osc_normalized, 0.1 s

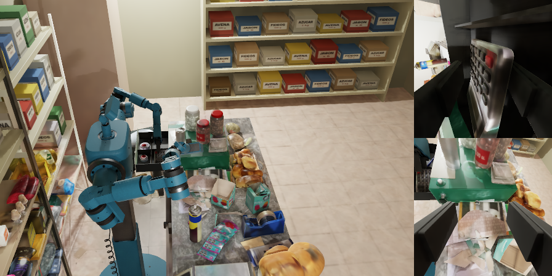R 413 57 300, 23 72 -65, 97 -14 20, 52. L 214 363 78, 2 -80 -59, -2 59 -80, 44. Camera 341 -1552 1530, 8 81 -58, 100 -9 0

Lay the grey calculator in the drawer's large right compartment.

[0.000, 0.000, 0.000, 0.000, 0.000, 0.000, -0.43, 0.002, 0.026, 0.008, 0.018, -0.002, 0.001, -0.20]
